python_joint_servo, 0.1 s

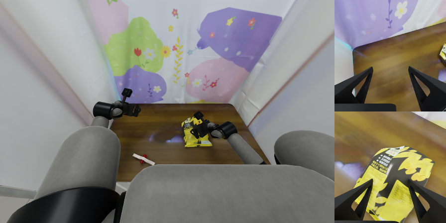R joints 16 37 -12 -133 7 59 -20, 464 -135 56, 51 35 -79, 58 -81 1, 83. L joints 12 34 16 -136 21 66 -23, 533 270 178, 70 -23 -67, -31 -95 0, 88. Torso joints 648. Base. Camera 67 61 638, 69 -1 -72, 0 -100 1
right.servo_j([0.272, 0.652, -0.204, -2.326, 0.121, 1.028, -0.344])
right.gripper.move(0.083)
left.servo_j([0.210, 0.594, 0.286, -2.367, 0.366, 1.158, -0.394])
left.gripper.move(0.088)
torso.move(0.648)
base.move(0.000, 0.000, 0.000)

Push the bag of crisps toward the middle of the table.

right.servo_j([0.295, 0.598, -0.257, -2.351, 0.091, 1.064, -0.259])
base.move(0.000, 0.000, 0.001)
